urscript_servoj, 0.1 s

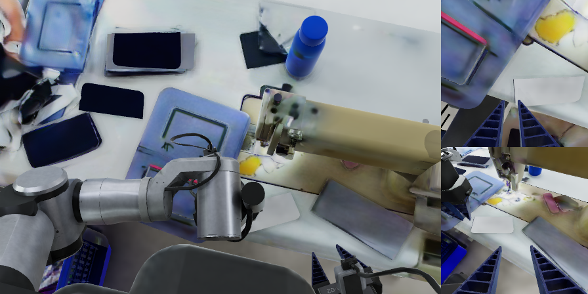R joints 44 -55 19 -136 0 11 -67, 208 -199 111, 71 41 -56, 50 -87 0, 45. L joints -43 19 -60 -102 38 93 -15, 239 -16 34, 4 -8 -100, 47 -88 9, 22. Camera 139 -15 1134, 21 5 -98, 21 -98 0
servoj([0.7733, -0.9523, 0.3365, -2.3754, 0.0038, 0.1895, -1.1781]) # right
rq_move(144) # right
servoj([-0.7495, 0.3375, -1.0435, -1.7862, 0.6695, 1.6262, -0.2547]) # left
rq_move(202) # left

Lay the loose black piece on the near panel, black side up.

rq_move(145) # right
servoj([-0.7746, 0.3312, -1.0770, -1.7649, 0.6844, 1.6008, -0.2860]) # left
rq_move(199) # left
